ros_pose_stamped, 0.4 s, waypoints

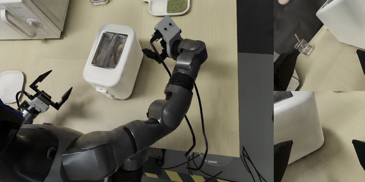R 364 -192 134, 44 78 -45, 81 -56 -17, 82. L 213 108 134, 82 -57 -3, -43 -59 -68, 82. Camera 29 -298 713, 27 22 -94, 12 -97 -20
right_pose: {position: {x: 0.3641, y: -0.1924, z: 0.1337}, orientation: {x: -0.775, y: -0.357, z: -0.423, w: 0.306}}
right_gripper: {position: 0.0818}
left_pose: {position: {x: 0.2130, y: 0.1083, z: 0.1339}, orientation: {x: -0.558, y: 0.449, z: -0.696, w: 0.049}}
left_gripper: {position: 0.0818}

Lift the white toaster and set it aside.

right_pose: {position: {x: 0.3687, y: -0.1899, z: 0.1435}, orientation: {x: -0.765, y: -0.365, z: -0.436, w: 0.303}}
left_pose: {position: {x: 0.2130, y: 0.1084, z: 0.1338}, orientation: {x: -0.557, y: 0.449, z: -0.697, w: 0.050}}
